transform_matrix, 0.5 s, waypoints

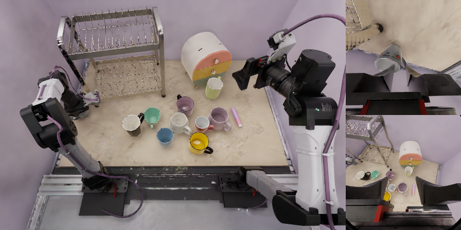R 301 -241 421, 89 37 -26, 39 -92 -1, 89. L 334 489 83, 11 -5 -99, -95 -30 -9, 34. Camera -114 10 858, 49 -1 -87, 0 -100 1
right matrix: 0.246 0.387 0.889 0.301 0.096 -0.922 0.375 -0.241 0.964 -0.007 -0.264 0.421; gripper: 0.089
left matrix: 0.297 -0.948 0.110 0.334 -0.952 -0.304 -0.049 0.489 0.080 -0.090 -0.993 0.083; gripper: 0.034

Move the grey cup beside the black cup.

right matrix: 0.246 0.386 0.889 0.301 0.096 -0.922 0.374 -0.241 0.965 -0.007 -0.264 0.421
left matrix: 0.296 -0.949 0.110 0.333 -0.952 -0.303 -0.050 0.487 0.080 -0.090 -0.993 0.077; gripper: 0.000
